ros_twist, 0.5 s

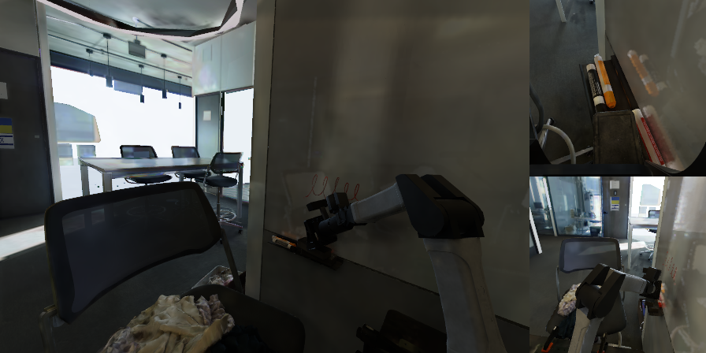R 440 -297 162, 76 -28 -58, -30 -95 7, 54. Camera 119 418 537, 62 -77 -15, -77 -63 5

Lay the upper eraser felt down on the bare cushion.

twist: {linear: {x: 0.003, y: -0.003, z: 0.003}, angular: {x: -0.01, y: -0.01, z: 0.00}}
gripper: {position: 0.003}
